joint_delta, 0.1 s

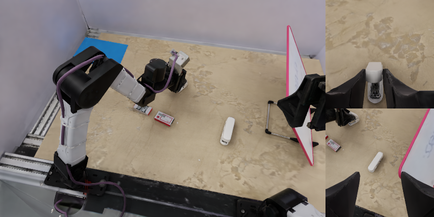R joints 35 41 78 -62 14 6, 175 -229 359, 85 30 -43, 34 -94 0, 61. L joints -30 118 54 47 5 2, 450 26 60, 78 -56 -29, -58 -81 0, 25. Camera -123 1 711, 54 10 -84, 18 -98 0

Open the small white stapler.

R500500500500500500501 L499499507497498502494
